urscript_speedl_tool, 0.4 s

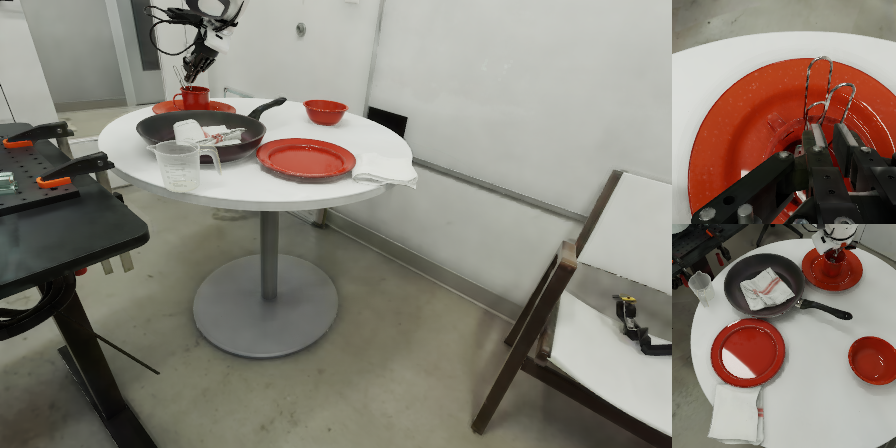R -447 225 1157, -56 81 19, 32 0 95, 14. Camera 340, 6 53 85, 99 -11 0

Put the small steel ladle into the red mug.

speedl(in_tool([0.000, 0.000, 0.000, 0.00, 0.00, 0.00]), a=5)
rq_move(254)
